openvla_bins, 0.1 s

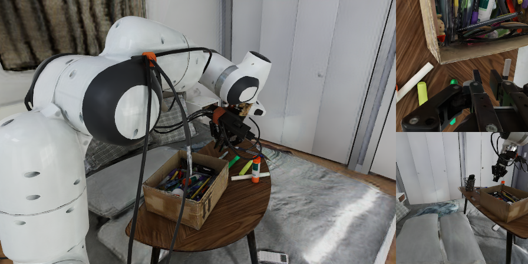R 76 54 875, -28 76 58, -80 -52 30, 18. Camera 590, -5 -89 -45

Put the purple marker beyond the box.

110 133 119 133 124 133 55
